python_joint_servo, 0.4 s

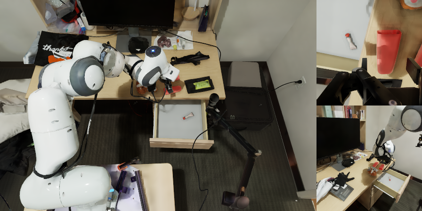R joints 4 49 -34 -107 32 157 34, 564 -363 69, 6 -26 -96, 98 20 1, 63. Camera -67 -272 1080, 45 -2 -89, -4 -100 0
arm.servo_j([0.077, 0.862, -0.600, -1.867, 0.555, 2.739, 0.587])
arm.gripper.move(0.063)

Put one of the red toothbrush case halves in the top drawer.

arm.servo_j([0.077, 0.906, -0.606, -1.812, 0.541, 2.730, 0.606])
arm.gripper.move(0.064)
